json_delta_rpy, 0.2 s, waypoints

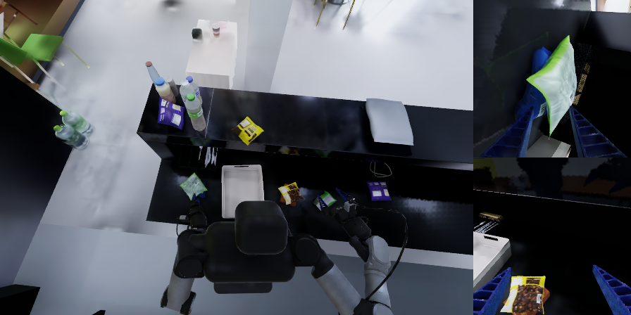R 237 -424 302, 90 35 -28, 35 -94 -3, 103. L 264 286 65, 83 26 -50, 42 30 86, 49. Camera 54 54 1281, 36 -2 -93, -1 -100 1

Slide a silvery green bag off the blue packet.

{"left": {"position": {"x": 6.0, "y": 4.1, "z": -5.2}, "rotation": {"roll": 0.3, "pitch": 0.1, "yaw": 0.1}}}
